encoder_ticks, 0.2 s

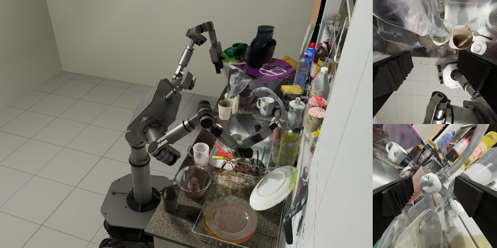R joints 85 74 -95 -88 127 -57 -20, 823 -137 188, 61 80 1, 53 -41 74, 65. L joints 55 -53 -137 -84 -134 104 -47, 523 358 292, 25 -5 -97, -16 -99 1, 72. Base. Head -2 42. Camera 553 -1678 1236, -10 82 -56, 99 12 0
3015,2890,966,1045,3489,1404,1817,65,2678,1442,492,1092,524,3237,1510,72,0,0,2048,2025,2527

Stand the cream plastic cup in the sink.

3019,2889,964,1040,3487,1403,1818,64,2678,1442,492,1092,524,3237,1510,72,0,0,2048,2025,2526
